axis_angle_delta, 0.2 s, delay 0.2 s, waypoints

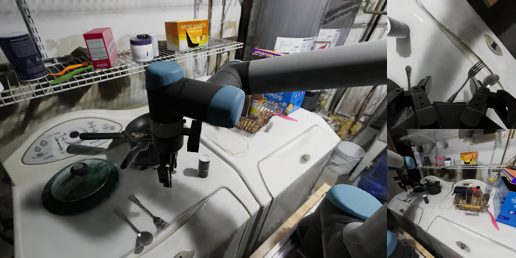R 345 341 140, 0 0 -100, -73 68 0, 61. Camera 16 514 561, 65 -49 -59, -59 -81 2

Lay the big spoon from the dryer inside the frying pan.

position: 0.3 12.2 -8.0; rotation: 0.00 0.01 -1.00 32.1; gripper: 2.6
